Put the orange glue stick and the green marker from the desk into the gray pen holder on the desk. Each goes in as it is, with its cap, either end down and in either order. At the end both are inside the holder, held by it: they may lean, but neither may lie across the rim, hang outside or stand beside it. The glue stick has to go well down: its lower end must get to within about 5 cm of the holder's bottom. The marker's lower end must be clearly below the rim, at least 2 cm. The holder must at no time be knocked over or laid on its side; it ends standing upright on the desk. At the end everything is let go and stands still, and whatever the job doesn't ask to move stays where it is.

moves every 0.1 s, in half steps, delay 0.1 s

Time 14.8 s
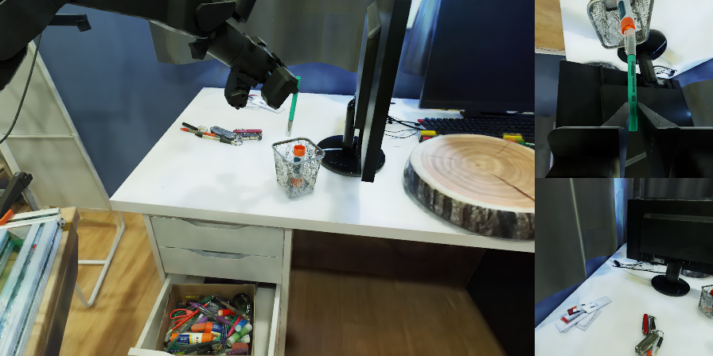C535 R514560409574559533465491593007

R502508498
hold
R500492502
R500494502
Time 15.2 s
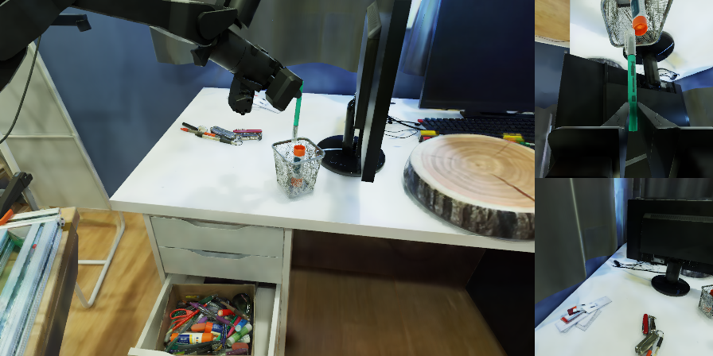C535 R515561408575558532463496593007

R502494500
R500496500
hold
hold
hold
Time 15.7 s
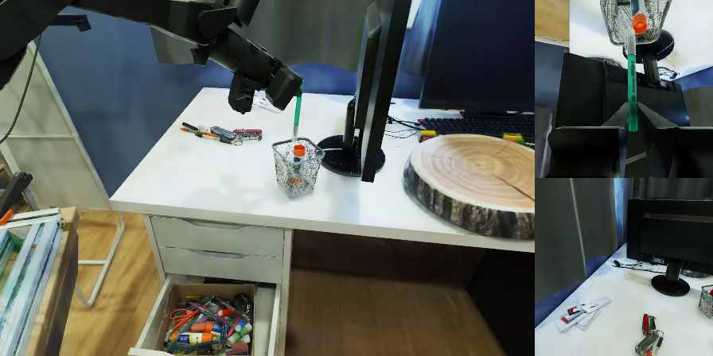C535 R515561408575557533463495593007

hold
R502522502
R502544502498500498493
R502584502
R502612502
R502606502
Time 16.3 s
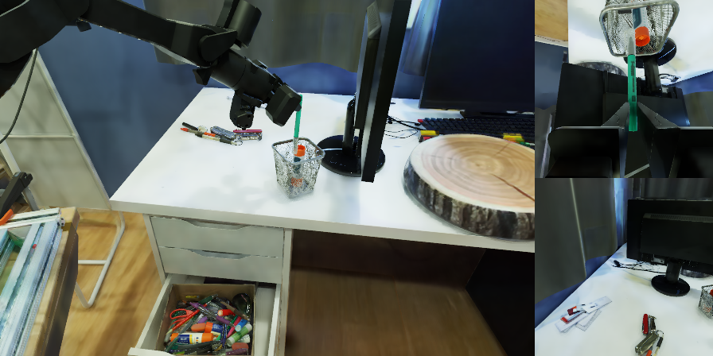C535 R515572408576556532463496593007

R500586500
R500560500
R500548502
R500534502
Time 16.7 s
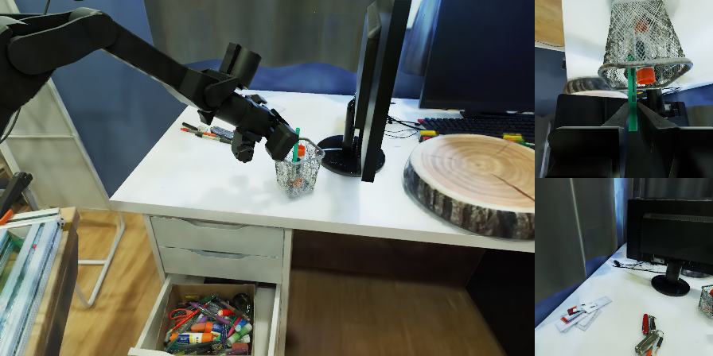C535 R515588408576557532463496593007

R500526502
R500516500500500500515
R500510498500500502515
R500504498500500502514
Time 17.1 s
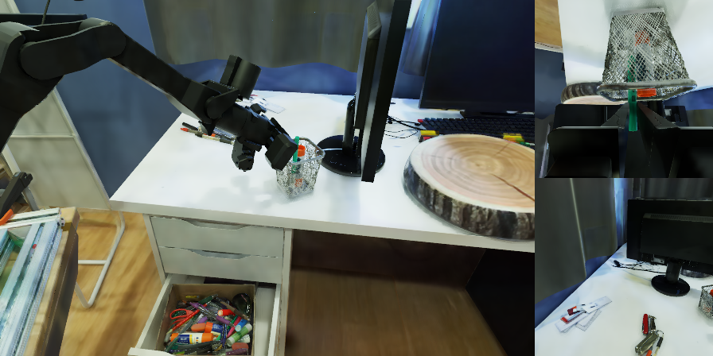C535 R515592408576557532463496593016

hold
hold
hold
hold
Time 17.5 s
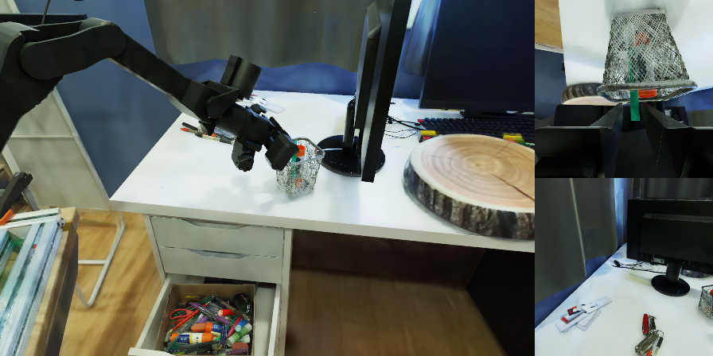C535 R515592408576557532463496593021

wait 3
R500490500
R500482502
R498452500
R497426495
R481410482500500498524
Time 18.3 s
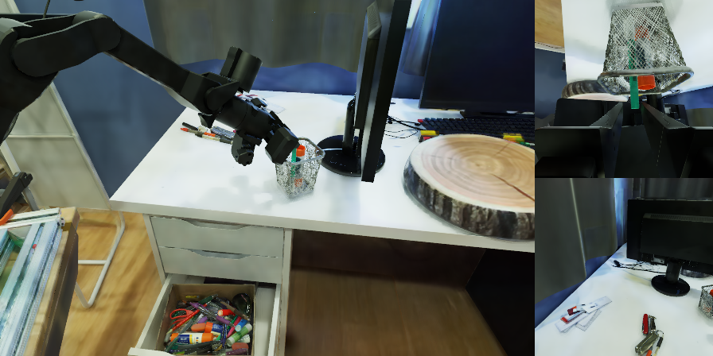C535 R515586408575557532463497593021

R467410470500500498524
R467438470498500500528
R474464473500502502512
R486486485500502500508
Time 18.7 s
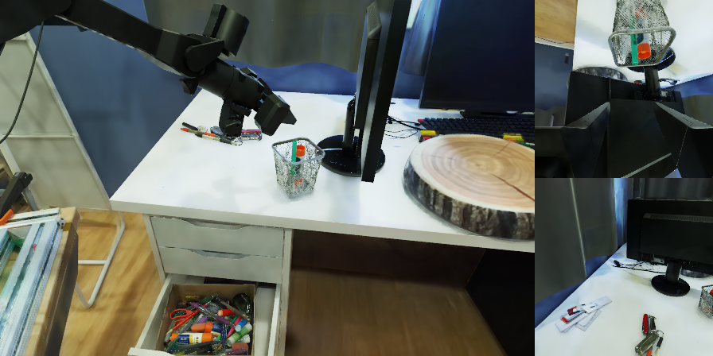C535 R510571404576557532463497593057

R495496495
hold
hold
hold
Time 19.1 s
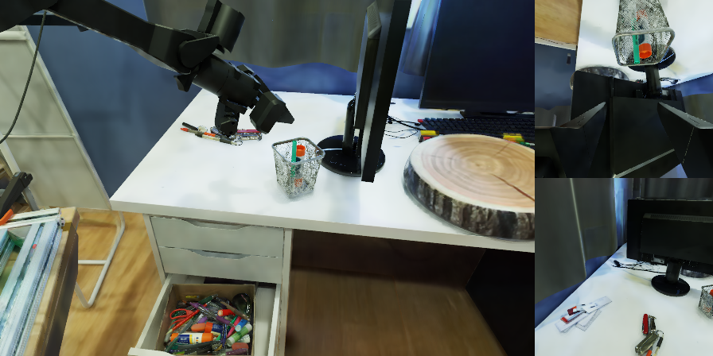C535 R509569403576556532464496593059

hold
hold
hold
hold
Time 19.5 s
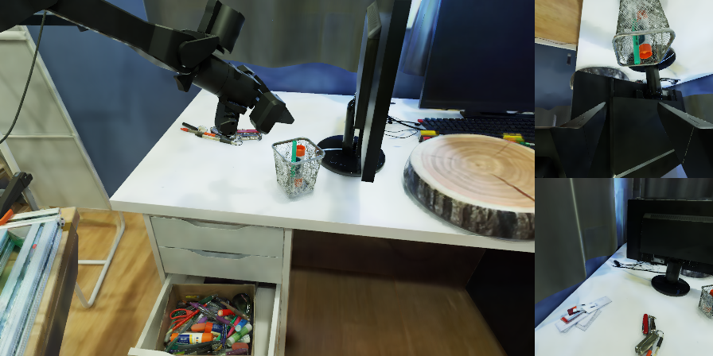C535 R509570403576557532464497593059

hold
hold
hold
hold
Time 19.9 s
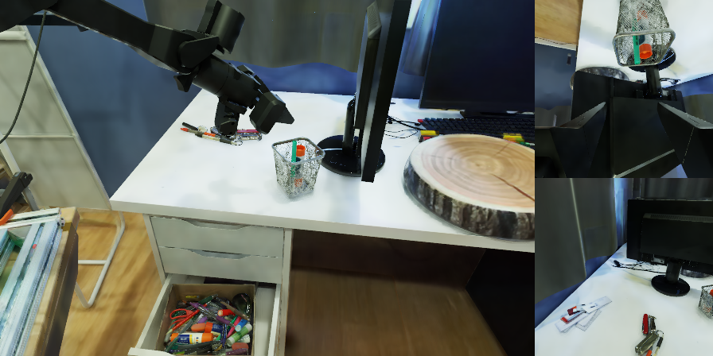C535 R509570403576557532464497593059

hold
hold
hold
hold
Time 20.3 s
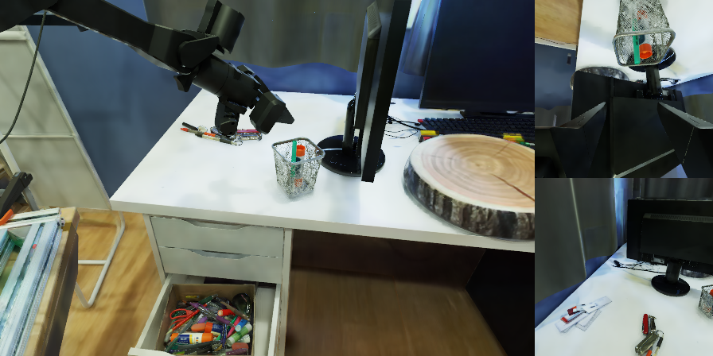C535 R509570403576557532464497593059

done
